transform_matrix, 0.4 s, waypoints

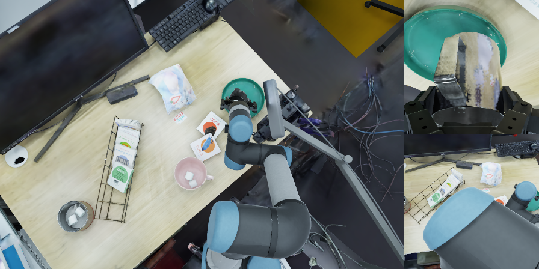R 459 -412 118, 36 -50 -79, 80 60 -1, 70. Camera 284 3 1372, 14 -17 -98, -74 -67 1
matrix: -0.473 0.803 0.363 0.459 0.629 0.596 -0.499 -0.412 -0.617 -0.008 -0.787 0.118; gripper: 0.070

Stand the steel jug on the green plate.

matrix: -0.381 0.879 0.287 0.461 0.709 0.477 -0.519 -0.467 -0.593 0.006 -0.805 0.106; gripper: 0.030
